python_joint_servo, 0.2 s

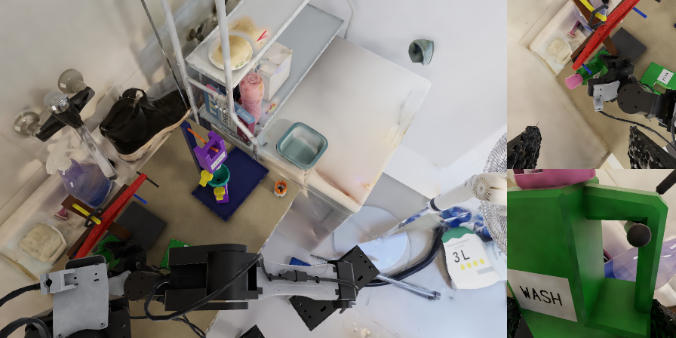R joints 55 141 59 64 24 -37, 362 252 162, 83 48 -28, 53 -51 68, 83. L joints 29 57 87 -81 15 51, 202 214 510, 65 7 -76, -33 -87 -36, 58. Camera 71 30 987, 32 -23 -92, -58 -81 0
right.servo_j([0.963, 2.469, 1.032, 1.123, 0.411, -0.644])
right.gripper.move(0.083)
left.servo_j([0.504, 0.999, 1.520, -1.419, 0.263, 0.897])
left.gripper.move(0.058)

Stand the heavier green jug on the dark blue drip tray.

right.servo_j([0.973, 2.303, 0.994, 0.907, 0.320, -0.701])
right.gripper.move(0.042)
